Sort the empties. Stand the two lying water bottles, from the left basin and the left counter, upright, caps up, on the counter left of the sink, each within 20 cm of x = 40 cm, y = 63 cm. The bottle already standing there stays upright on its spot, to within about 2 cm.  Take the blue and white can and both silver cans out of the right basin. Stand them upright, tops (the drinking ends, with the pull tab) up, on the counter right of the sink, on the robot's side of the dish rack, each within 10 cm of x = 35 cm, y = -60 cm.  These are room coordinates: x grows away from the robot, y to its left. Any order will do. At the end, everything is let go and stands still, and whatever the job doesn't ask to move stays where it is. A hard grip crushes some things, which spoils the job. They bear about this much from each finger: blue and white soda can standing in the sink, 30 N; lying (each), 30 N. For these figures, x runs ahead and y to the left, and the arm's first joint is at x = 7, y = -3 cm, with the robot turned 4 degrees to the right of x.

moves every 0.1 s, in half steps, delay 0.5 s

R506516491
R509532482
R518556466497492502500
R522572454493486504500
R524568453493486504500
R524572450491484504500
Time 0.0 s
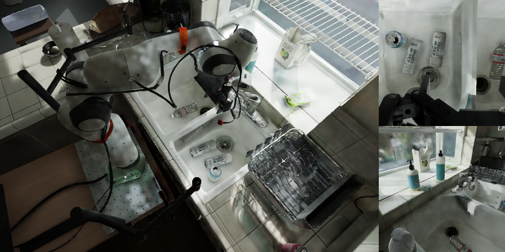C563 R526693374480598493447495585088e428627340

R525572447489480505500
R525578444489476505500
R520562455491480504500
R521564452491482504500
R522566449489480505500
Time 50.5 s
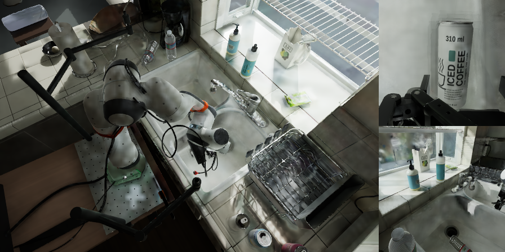C563 R522783363486596525461471588088e452632348

R509538506
R508534504
R508530504
R507530503
R507530503
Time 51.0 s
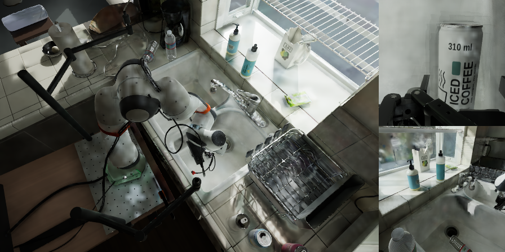C563 R521793365485596524461472588088e460636353

R507530503
R506528501
R507522500
R508516497
R508512497
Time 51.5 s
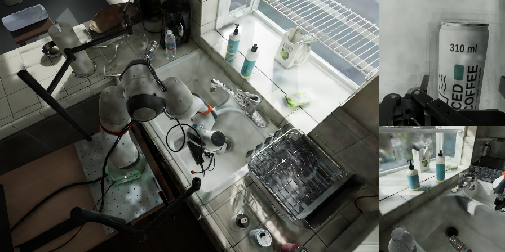C563 R521797367486596524461472588088e464638355

R508510497
R507510496
R505510497
R502508496
R501504497
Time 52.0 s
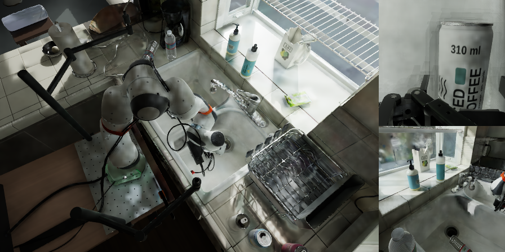C563 R521800368485596524461472588088e466640356

hold
hold
hold
hold
hold
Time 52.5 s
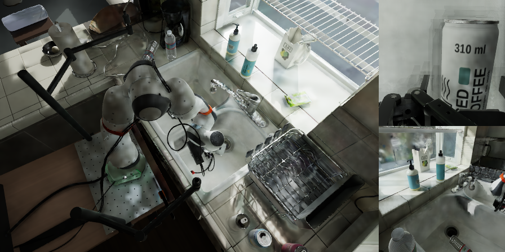C563 R521801367487596523461474588088e467640356

hold
R500498500500502500469
R500498500500502500469
R500498500500502500473
R500498500500500500482
R500498500500500500491
hold
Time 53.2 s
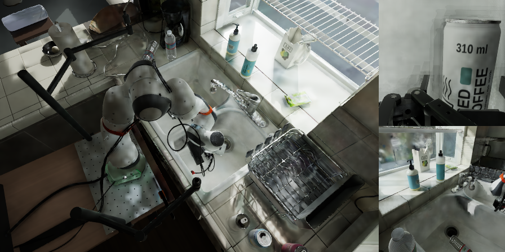C563 R522801367487596523461474588085e467641356

hold
hold
hold
hold
hold
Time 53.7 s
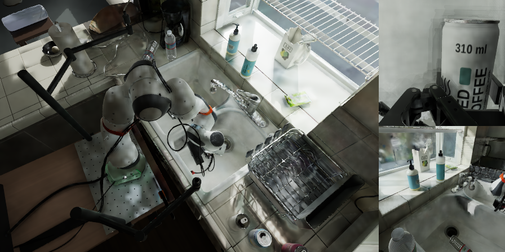C563 R522801367487596523461474588058e466640356

hold
R501486497
R501474494
R502454489498498501500
R501438480497496502500
R497428473496492505500
R493424471494490506500
R487444480494492506500
R482464491496496505500
R478484500
R477494501
R478496500499500506500
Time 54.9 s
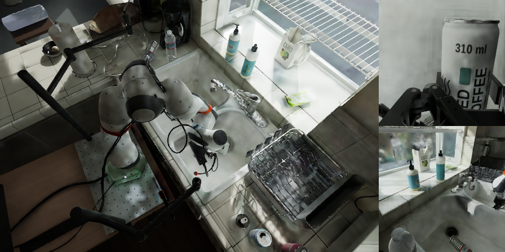C563 R525794364487597521458476587058e463638353

R480496499
R484494498
R490494499
R496494501
hold
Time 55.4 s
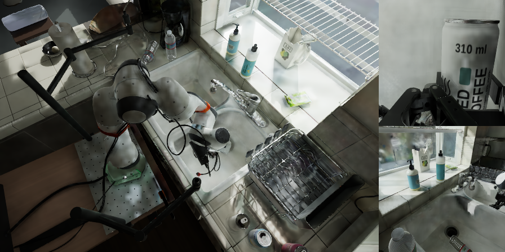C563 R525789362487597520456476586058e458635351

hold
hold
hold
hold
R505490489496496501500
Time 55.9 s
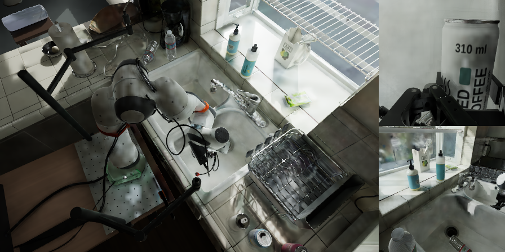C563 R523788362485597519456476587058e457634351

R507476478494490502500
R515454461489482505500
R520436448486476504500
R530420434480470506500
R535414426476466507500
R535412423471464507500
R536416425467464508500
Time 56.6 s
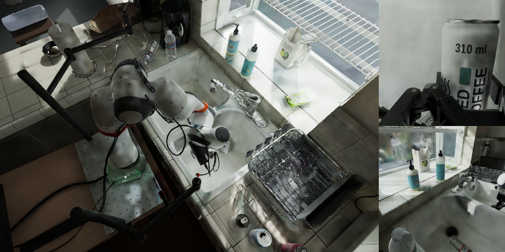C563 R522787360483597516453478586058e456634350

R537420429464466507500
R539424433461466507500
R539426436458468506500
R539428440458468506500
R539428443458468506500
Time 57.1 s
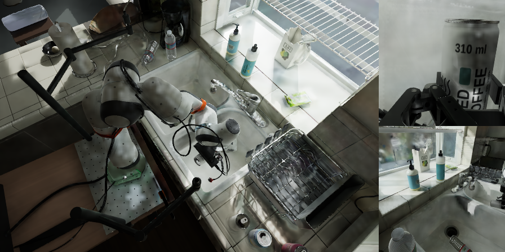C563 R526771344477597494435489575057e449631345

R539426443458468506500
R540424442458468506500
R540424442458468506500
R540422442460466505500
R539420443461466507500
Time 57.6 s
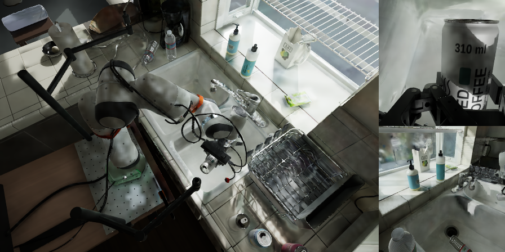C563 R531756329477590463421505561057e447630344

R538420441461464507500
R538420441461464509500
R536426442462462511500
R534436446463462513500
R529450449464462514500
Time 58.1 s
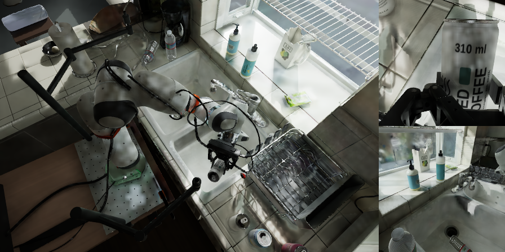C563 R537743315484577438411516543057e445630344

R524460450464462514500
R523472451462464516500
R520480451462464516500
R518492454462464516500
R517500457462464516500
